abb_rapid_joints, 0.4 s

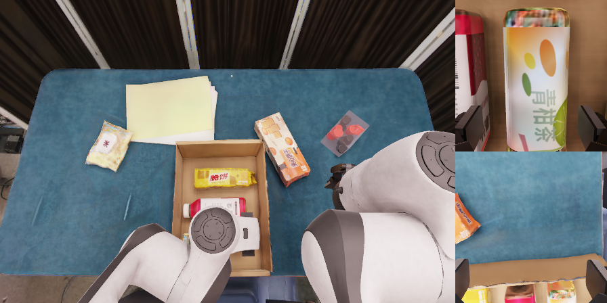R joints 2 -38 3 -154 2 116 49, 340 -217 299, 0 -1 -100, -100 1 0, 85. L joints 7 -13 -54 -163 -24 154 16, 274 12 106, 0 -1 -100, -100 -9 0, 68. Camera 248 -4 876, 33 1 -94, 7 -100 1
T_ROB_R: MoveAbsJ [1.9,-37.7,3.2,-154.0,2.0,116.2,49.5], vmax, fine, tool0;
T_ROB_R: g_MoveTo 85.0;
T_ROB_L: MoveAbsJ [7.3,-12.6,-53.6,-162.5,-23.7,153.7,15.9], vmax, fine, tool0;
T_ROB_L: g_MoveTo 68.1;

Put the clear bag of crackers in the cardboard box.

T_ROB_R: MoveAbsJ [4.1,-33.0,7.3,-152.5,4.5,119.6,55.2], vmax, fine, tool0;
T_ROB_L: MoveAbsJ [2.2,-23.5,-42.5,-162.5,-29.4,142.5,27.3], vmax, fine, tool0;
